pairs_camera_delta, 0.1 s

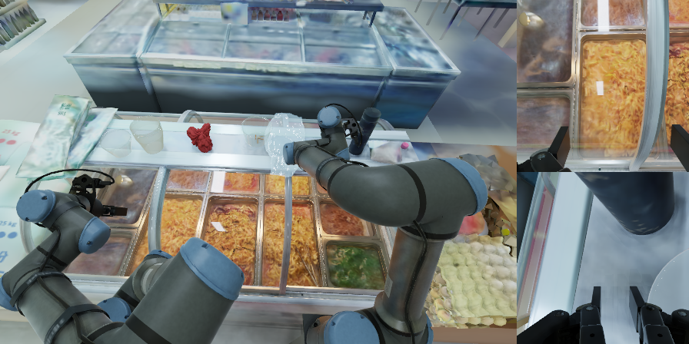R 342 -131 1113, 35 17 92, 13 96 -23, 27. L -507 138 862, -1 20 98, 100 5 0, 88. Camera 1406, 2 -62 -78

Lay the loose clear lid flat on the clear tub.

R: position x=-1 y=+18 z=-49 rotation rx=+9.9 ry=-6.4 rz=+2.8 grip=+1 | L: position x=+0 y=+0 z=+0
